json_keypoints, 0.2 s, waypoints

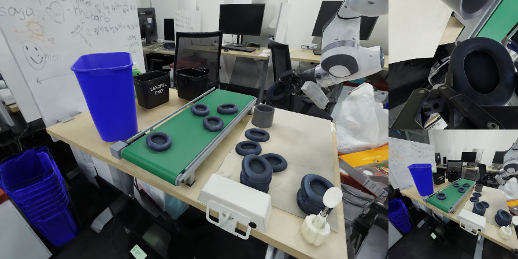R 688 -302 165, 85 6 -53, 35 70 63, 76. Camera 180 481 465, 72 -45 -53, -53 -85 0
{"arm": {"points": [586.6, -308.4, 228.3, 671.7, -335.1, 134.8, 704.9, -268.3, 195.2]}}

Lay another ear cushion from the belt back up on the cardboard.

{"arm": {"points": [575.3, -325.9, 220.7, 672.0, -352.5, 144.8, 687.9, -287.6, 179.6]}}
